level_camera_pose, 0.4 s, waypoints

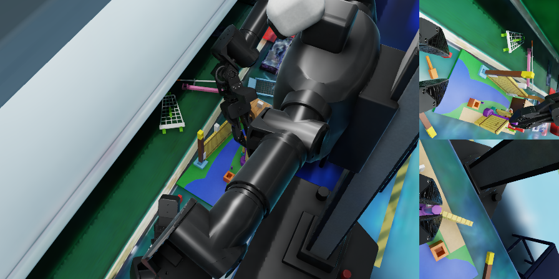R 126 1133 749, 32 80 -50, -85 0 -53, 12. L -79 1075 501, 13 58 81, 99 0 -16, 31. Camera 1265, 0 83 56, 100 0 0
R532783437532580450415500447012 L480769375513558581599500484031

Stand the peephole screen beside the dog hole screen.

R531784437527586457416500446000 L480769375513558581599500484030
